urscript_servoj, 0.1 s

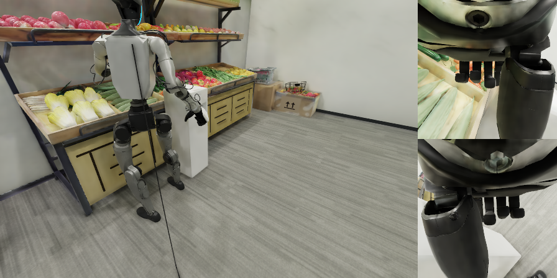R joints 12 -21 -5 22 -5 15 -2, 208 -247 204, 50 58 -64, 53 -79 -31, 96, tips -28 55 190, -27 168 196, -32 92 126, -46 99 117, -68 102 119. L joints -35 35 -24 7 29 7 -38, 355 61 394, -20 -69 -70, -95 31 -3, 99, tips -66 -52 183, -68 -167 190, -57 -90 120, -69 -97 107, -91 -102 104. Camera -945 -453 694, 87 8 -48, 9 -100 0
servoj([0.2030, -0.3591, -0.0818, 0.3765, -0.0841, 0.2556, -0.0299]) # right
rq_move(0) # right
set_thumb([-0.028, 0.055, 0.190]) # right
set_index([-0.027, 0.168, 0.196]) # right
set_middle([-0.032, 0.092, 0.126]) # right
set_ring([-0.046, 0.099, 0.117]) # right
set_little([-0.068, 0.102, 0.119]) # right
servoj([-0.6162, 0.6114, -0.4243, 0.1168, 0.4977, 0.1270, -0.6605]) # left
rq_move(0) # left
set_thumb([-0.066, -0.052, 0.183]) # left
set_index([-0.068, -0.167, 0.190]) # left
set_middle([-0.057, -0.090, 0.120]) # left
set_ring([-0.069, -0.097, 0.107]) # left
set_little([-0.091, -0.102, 0.104]) # left

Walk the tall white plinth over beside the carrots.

servoj([0.1989, -0.3508, -0.0630, 0.3634, -0.0900, 0.2424, -0.0217]) # right
servoj([-0.6149, 0.6312, -0.3895, 0.1144, 0.4898, 0.1499, -0.6591]) # left
